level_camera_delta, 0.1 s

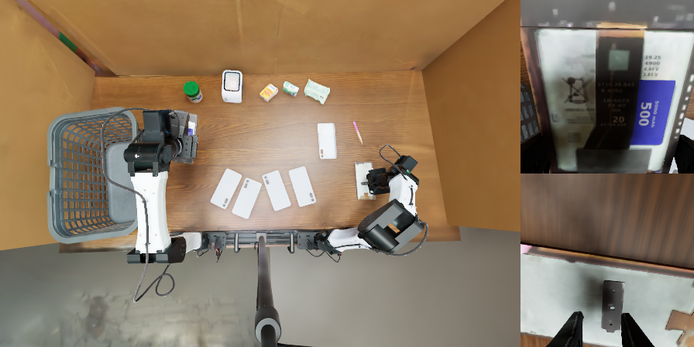R 473 984 109, 2 100 7, 15 7 -99, 24. L -257 714 214, -4 91 41, 98 11 -15, 76. Camera 1019, 0 99 15, 100 0 0

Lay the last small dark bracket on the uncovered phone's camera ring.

R500500500500500500500 L519507499501501501493
